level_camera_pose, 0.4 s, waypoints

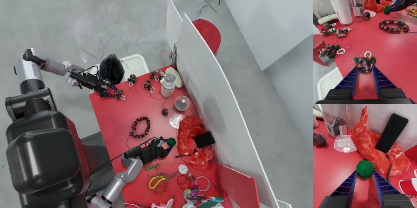R 84 1253 39, 76 50 42, 61 -31 -73, 49. L -261 1268 361, 79 55 -26, -32 0 -95, 42. Camera 1284, 0 97 22, 100 0 0
R521813260576550542561469427049 L435817340579555474468500405042

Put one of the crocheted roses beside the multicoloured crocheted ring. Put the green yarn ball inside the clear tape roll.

R521810260576550542561469427042 L435814340579556474468500405036
